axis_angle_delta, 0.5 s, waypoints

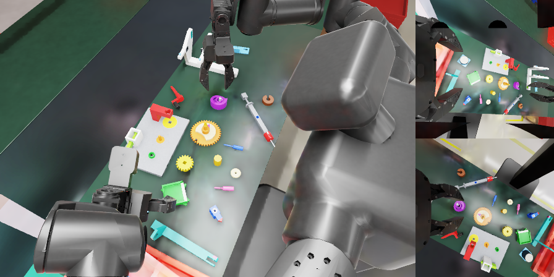R 383 -269 159, -8 9 -99, 84 55 -2, 53. L 356 173 202, 20 -39 -90, -94 -34 -6, 108. Camera 101 321 886, 25 -46 -85, -88 -47 0

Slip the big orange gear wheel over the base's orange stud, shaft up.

right position: 0.4 4.9 -2.2; rotation: 0.15 0.09 0.98 10.1; gripper: 5.3
left position: -0.8 0.1 -0.4; rotation: -0.77 -0.25 0.59 10.4
